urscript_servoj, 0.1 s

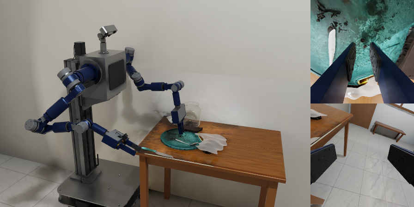R joints -137 68 119 -144 34 34 -14, 391 -396 123, 92 1 -38, 12 -96 26, 86. L joints 14 138 -144 -43 -114 -89 -8, 518 67 45, 18 -1 -98, 4 100 0, 22. Camera 947 -1614 875, -32 88 -34, 94 34 0
servoj([-2.3898, 1.1867, 2.0727, -2.5088, 0.5896, 0.5994, -0.2466]) # right
rq_move(0) # right
servoj([0.2490, 2.4090, -2.5108, -0.7467, -1.9849, -1.5553, -0.1398]) # left
rq_move(190) # left

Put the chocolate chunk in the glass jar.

servoj([0.2558, 2.4074, -2.5093, -0.7554, -1.9894, -1.5541, -0.1269]) # left
rq_move(195) # left
